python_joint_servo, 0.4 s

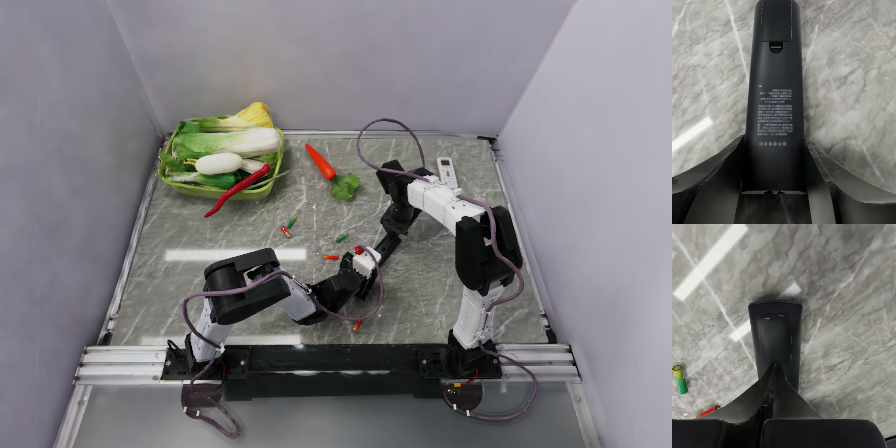R joints 23 109 81 -56 13 62, 336 -168 61, 19 -16 -97, -63 -78 0, 0. L joints -67 116 42 50 -26 -10, 240 -88 18, 73 -59 -34, -63 -78 0, 47. Camera -181 20 953, 52 -3 -85, -1 -100 2
right.servo_j([0.395, 1.904, 1.412, -0.980, 0.222, 1.076])
right.gripper.move(0.000)
left.servo_j([-1.175, 2.016, 0.738, 0.877, -0.462, -0.177])
left.gripper.move(0.047)

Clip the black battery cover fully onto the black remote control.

right.servo_j([0.394, 1.920, 1.398, -0.951, 0.219, 1.076])
right.gripper.move(0.001)
left.gripper.move(0.002)
